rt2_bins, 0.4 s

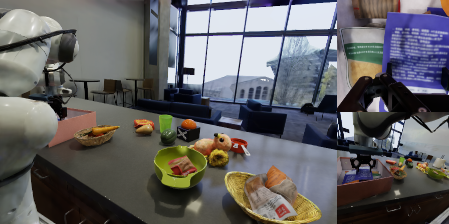R 457 529 67, -1 -2 -100, -8 100 -2, 67. Camera -127 -444 382, 89 39 -23, 41 -91 4

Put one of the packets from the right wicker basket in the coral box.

0 128 128 126 128 128 128 64
